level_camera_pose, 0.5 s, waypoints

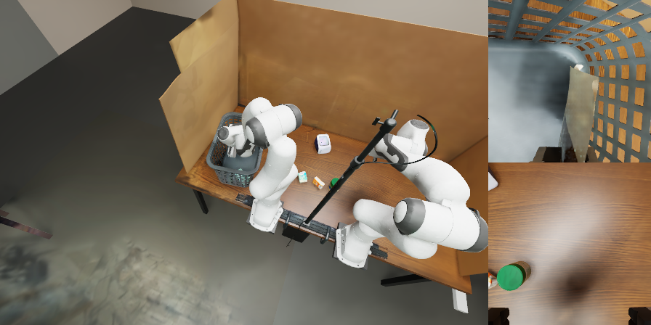R 726 957 620, 2 100 -1, 94 -3 -35, 78. L -44 1113 869, 24 86 45, 21 -50 84, 6. Camera 1300, 0 84 54, 100 0 0
R682739405502600499594497465078 L489778467524586545521450584006

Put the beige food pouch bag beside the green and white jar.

L490750470516594530523467591005
